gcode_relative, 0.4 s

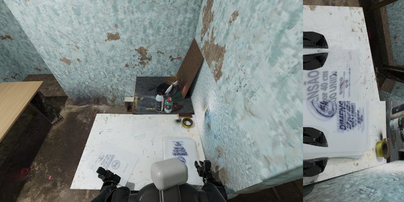R 332 -356 71, 77 -5 -64, -7 -100 0, 25. L 289 523 23, 33 69 -64, 90 -43 1, 9. Camera -59 78 1353, 67 -3 -75, -5 -100 0

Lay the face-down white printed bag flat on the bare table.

T1 G91 G1 X0.0 Y0.0 Z0.0 A0.0 B0.0 C0.0 S24.9
T2 G91 G1 X-16.4 Y10.0 Z0.0 A0.0 B0.2 C4.4 S0.0
